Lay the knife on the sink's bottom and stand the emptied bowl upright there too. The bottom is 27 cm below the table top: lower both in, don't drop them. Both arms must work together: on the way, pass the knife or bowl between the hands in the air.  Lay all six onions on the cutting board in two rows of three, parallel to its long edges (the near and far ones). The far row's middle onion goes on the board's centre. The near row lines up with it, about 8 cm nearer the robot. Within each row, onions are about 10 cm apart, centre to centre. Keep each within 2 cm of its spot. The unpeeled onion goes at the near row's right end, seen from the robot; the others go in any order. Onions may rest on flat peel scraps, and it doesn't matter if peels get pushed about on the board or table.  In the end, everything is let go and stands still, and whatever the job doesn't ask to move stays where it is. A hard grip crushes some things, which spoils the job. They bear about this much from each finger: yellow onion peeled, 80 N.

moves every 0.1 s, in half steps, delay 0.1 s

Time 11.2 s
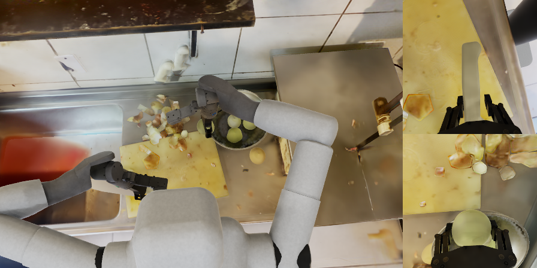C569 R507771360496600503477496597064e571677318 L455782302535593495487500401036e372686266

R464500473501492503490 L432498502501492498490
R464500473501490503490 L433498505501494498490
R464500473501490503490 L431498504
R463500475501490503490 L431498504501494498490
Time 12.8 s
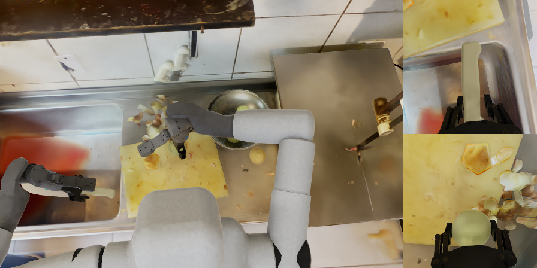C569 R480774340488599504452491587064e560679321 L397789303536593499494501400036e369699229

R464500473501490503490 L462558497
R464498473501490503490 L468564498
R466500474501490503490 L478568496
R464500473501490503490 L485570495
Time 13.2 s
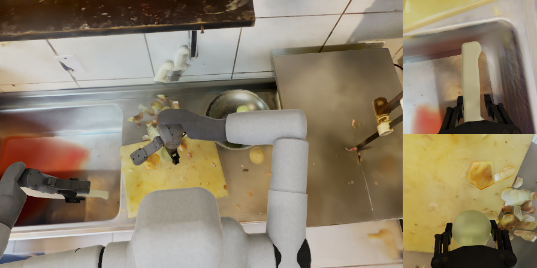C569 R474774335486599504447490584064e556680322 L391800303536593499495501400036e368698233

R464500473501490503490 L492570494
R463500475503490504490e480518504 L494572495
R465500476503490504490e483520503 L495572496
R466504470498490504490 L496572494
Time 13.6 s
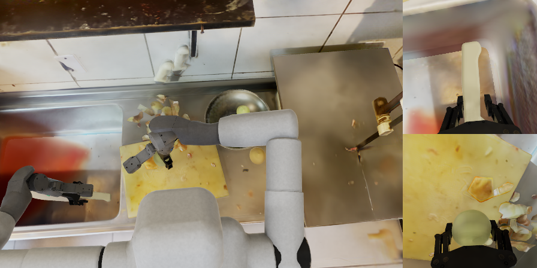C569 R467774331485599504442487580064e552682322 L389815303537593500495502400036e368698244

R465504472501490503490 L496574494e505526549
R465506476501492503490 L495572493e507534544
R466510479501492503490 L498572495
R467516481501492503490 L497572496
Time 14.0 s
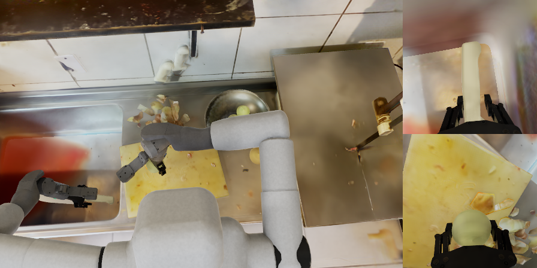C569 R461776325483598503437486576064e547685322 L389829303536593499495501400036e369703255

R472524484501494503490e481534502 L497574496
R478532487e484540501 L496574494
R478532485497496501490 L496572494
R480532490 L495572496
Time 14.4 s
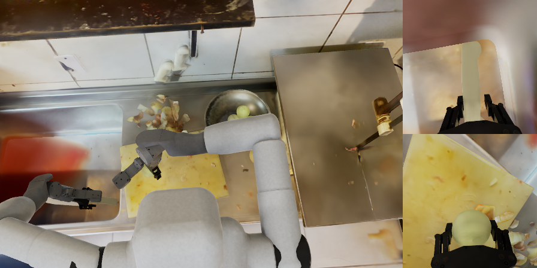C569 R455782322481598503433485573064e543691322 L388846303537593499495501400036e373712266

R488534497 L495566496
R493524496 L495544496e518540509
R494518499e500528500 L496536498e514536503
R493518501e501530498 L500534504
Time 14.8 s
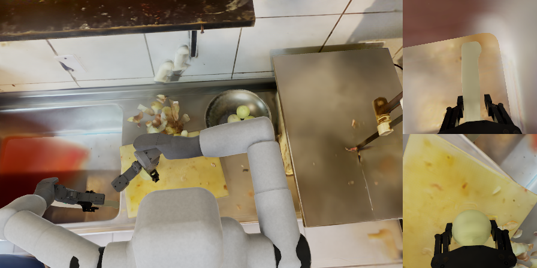C569 R454787322482598503433485573064e540694322 L387855302536593498494500400036e378721270

R494516495 L503532504
R494512499 L501526503
R494510499 L499522502
R496510500 L500516504
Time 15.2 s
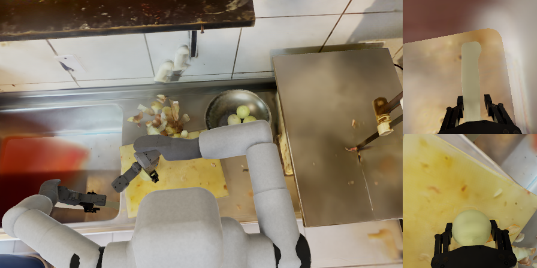C569 R453791321481598503433485573064e540699322 L387862301536593498495500400036e381727272

R497508501 L500514504
R497506501e505520498 L502514505
R497508501e505522498 L503514504
R495506497 L502514505
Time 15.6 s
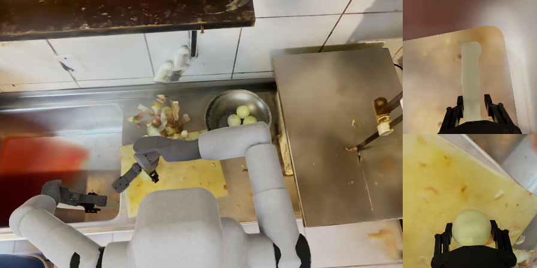C569 R453793321482598503433485573064e539701321 L387865301536593498494500400036e384730272

L502508505
L502502505
R496498498 L502498505
R496498498 L502498505
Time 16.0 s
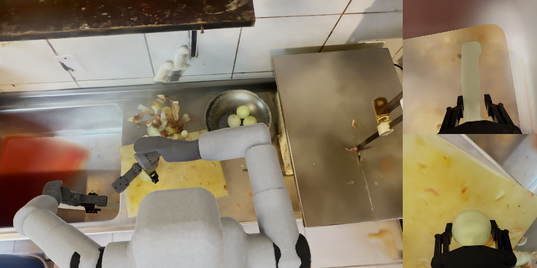C569 R453793322482598503433485573064e540702321 L387866302536593498495500400036e385732273

L503500504
L503500504
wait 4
R500500500502500501514 L500500500500498500520
R500500500502500501509 L500500500500498500520
R502500501500500500507 L500500500500500500517
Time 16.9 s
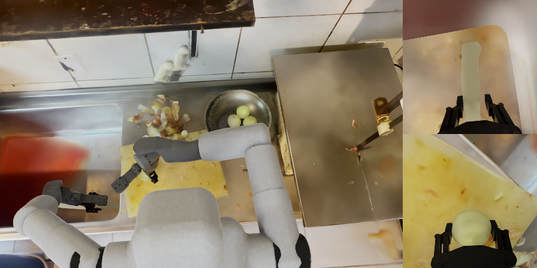C569 R452793321481598503433485573067e539702321 L387866302536593499495501400044e385732273

hold
hold
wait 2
R507470499 L494492499
R512442499 L492482498
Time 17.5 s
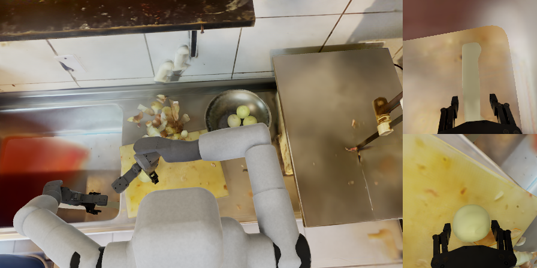C569 R453792321481598503433485573070e540702321 L387866302537593499495501400055e384732273

R508440502 L492482503
R519444507500498500500 L492476503
R533442510498496499500 L489468499
R524454514e530478503 L489474499
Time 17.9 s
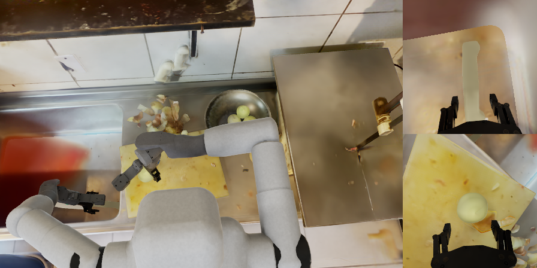C569 R456781322482598502432486572070e545695322 L386861302537593499495501400055e382728272

R535474519499494497500 L488470501
R551484523498490495500 L486460502499500502500
R563492535501490494500 L482452505500498504500
R563500535499488493500 L488452505503498504500
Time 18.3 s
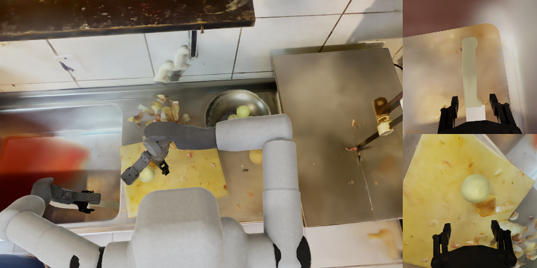C569 R465775326484599500428488568070e552690323 L382854302535594499496500400055e377721269

R565504536499490493500 L489452508503498504500
R566502539499490493500 L488452507503498504500
R566502534499490493500 L490452511505498504500
R565502536499490493500e528468494 L491452509505498507500
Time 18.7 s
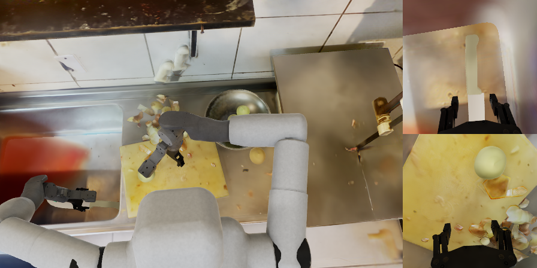C569 R479775334489599498421493561070e561686322 L379844303531595501497502400055e372711263

R565504536497490492500e524464492 L494452513505496507500
R566502542499490493500 L495450515507496508500
R566502537499490493500 L496450518507496508500
R566502537499490493500 L497450516507496508500
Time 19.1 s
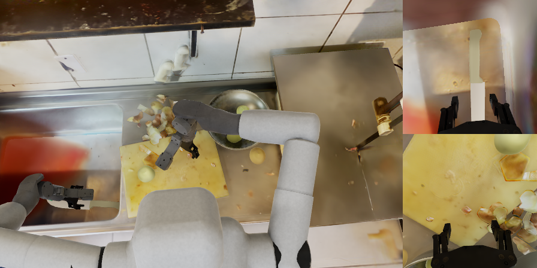C569 R491776340493600495416497555070e565682321 L377835305525597505499505400055e369705256

R565502536498490495500e518474491 L496450518506496510500
R565504536498490495500e513470491 L497450516506496510500
R567502540500490491500 L497450519507496508500
R566502539500492491500 L497450516507496508500
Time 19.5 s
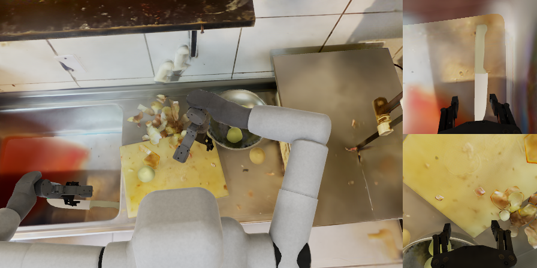C569 R505776348499600493411502546070e570678319 L375824307517598510502510400055e368700247

R566502537499490493500 L494450517509496509500
R566502537498490495500 L496450518507496508500
R565502536498492495500e501478494 L497452516506496510500
R564502534499490493500e495476496 L496452518506496510500
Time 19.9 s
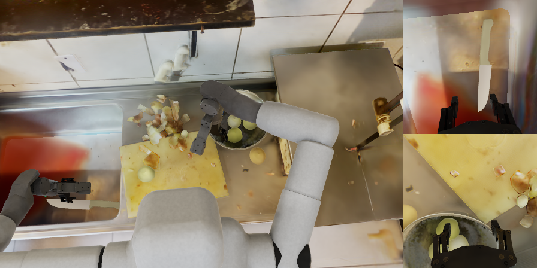C569 R516777354502600491408506540070e573678318 L373816310510598514504514401055e368697240

R563500535500490491500 L496454513507498508500
R539502521498494495500 L497468512506498505500
R533502519500496496500 L498476508503498504500
R532504516499496497500 L498476508503498504500
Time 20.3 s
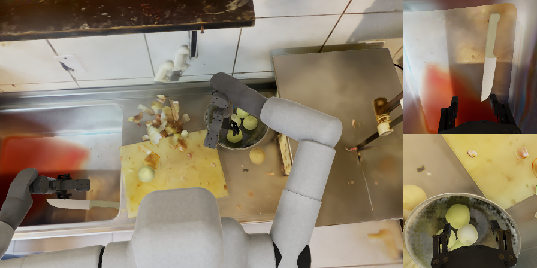C569 R527777360507599491406510533070e573675317 L372808312504598518505517402055e368696234

R532504516499496497500 L498476508505498504500
R528504511e496494500 L499480506
R522502509499498497500e493492501 L500484504501500503500
R517498511 L499486506
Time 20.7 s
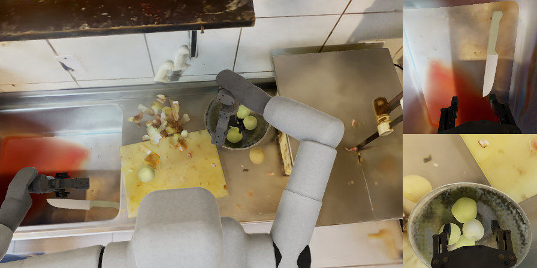C569 R532777362508599491406511531070e574675317 L372805312501598519506519402055e368696232

R513500509499498497500 L500488504502498501500
R514502507499496497500 L497488505504498502500
R515502505 L498490504
R513502504 L500490504501500503500e499492502
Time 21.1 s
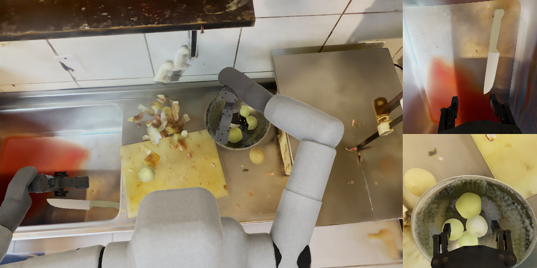C569 R535777364510599490405512529070e573675317 L371803313500598520506520402055e368696231

R509502504 L501492503
R504502502
hold
hold
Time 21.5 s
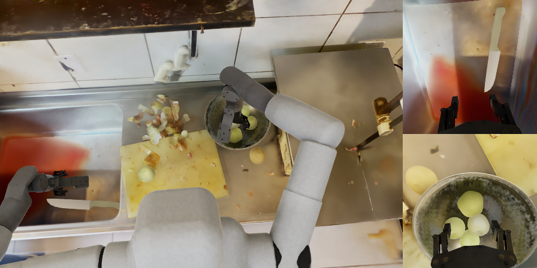C569 R536777364510599491405512529070e573676318 L371801313499598521506521402055e368695231

hold
R502532496499498497500
R500558496
R498552490
R502542492
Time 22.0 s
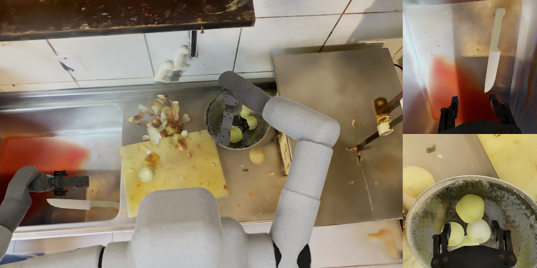C569 R536784364511599490405513528070e572679318 L371801314499598521506521402055e368695231

R504538497
R505536494e507532504
R503530495e511530501
R498524495
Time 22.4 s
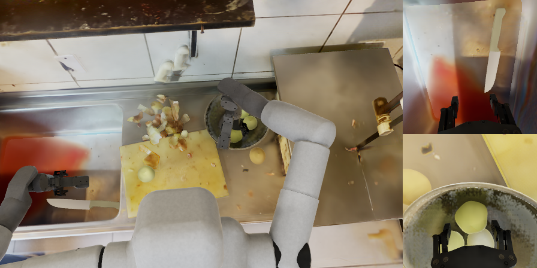C569 R537792363512599490405514528070e572684319 L371801314499598521506521402055e368695231

R499518497
R500514500
R500514500
R500514500
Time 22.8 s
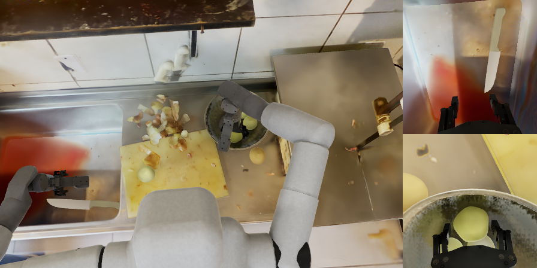C569 R537795363511599490405514528070e573686320 L371801314499598521506521402055e368695231

R501514498
R501510498
R500504500e505510498
Re505508498
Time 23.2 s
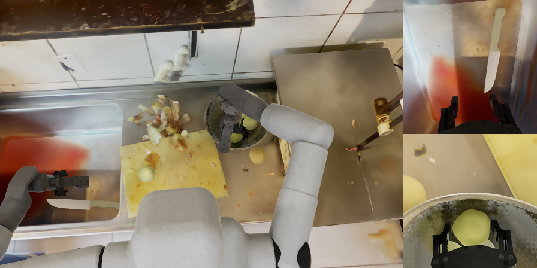C569 R538797362512599490405514528070e573688320 L371801314499598521506521402055e368695231

hold
hold
hold
R499500502500500500460
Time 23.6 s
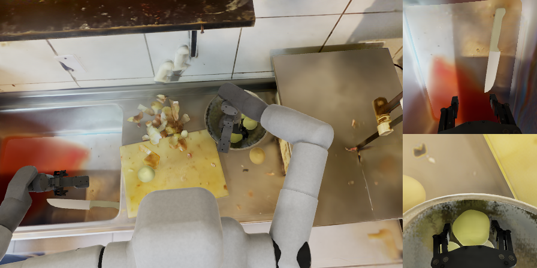C569 R537797362512599490405514528070e573688320 L371801314499598521506521402055e368695231

R500500500500500500460
R498500499500500500460
R498500499500500500460
R498500499500500500460
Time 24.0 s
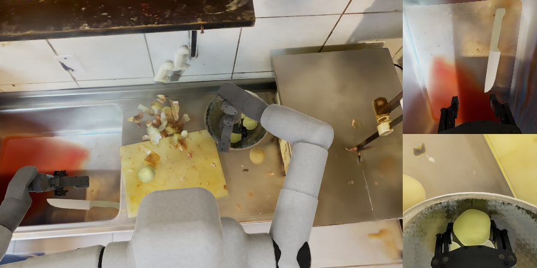C569 R537797363512599490405514528060e573688320 L371801314499598521506521402055e368695231

R495462502
R490426506
R485396517
R483388516
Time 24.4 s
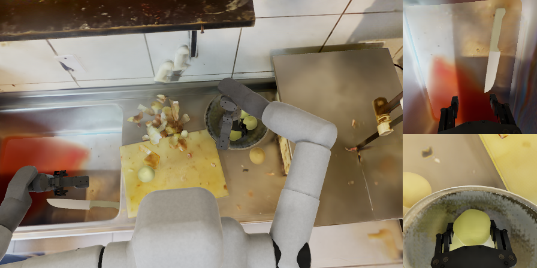C569 R536788363512599489405515528060e574684319 L371801314499598521506521402055e368695231

R470408503503502504490
R459432489503504504490e487442489
R452464470503504504490e479450492
R454482466504504500490
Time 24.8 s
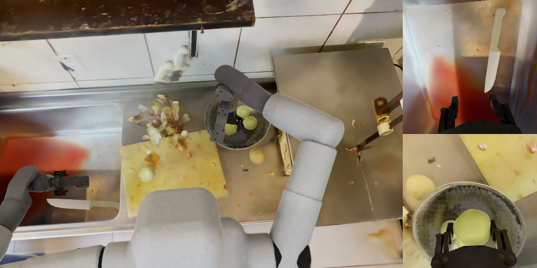C569 R529772361509599490406512531060e573674317 L371801314499598521506521402055e368695231

R452498457502506501490
R448502457501506503490
R444500455500506504490
R443500457502506505490e477480497
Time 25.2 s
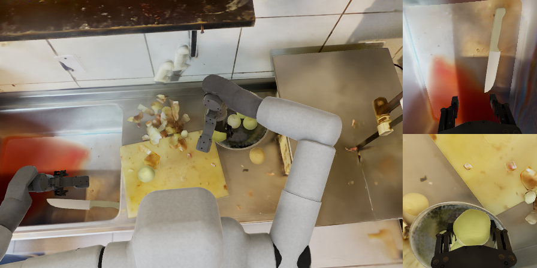C569 R518771351507599490408510537060e570669317 L371801314499598521506521402055e368695231

R445502457503504504490e472478498
R451502458502504501490
R449504455501506503490
R446502456503506504490
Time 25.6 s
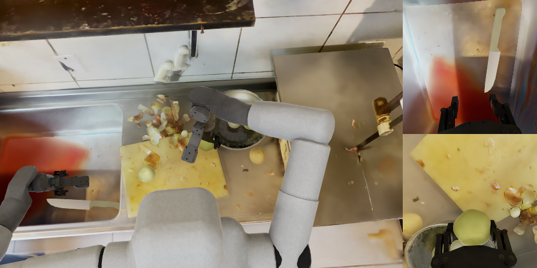C569 R508772344504600491409507541060e566667317 L371801314499598521506521402055e368695231

R446502456503504504490
R444502455500504504490
R444502455500506504490
R446504456501506503490e466494501
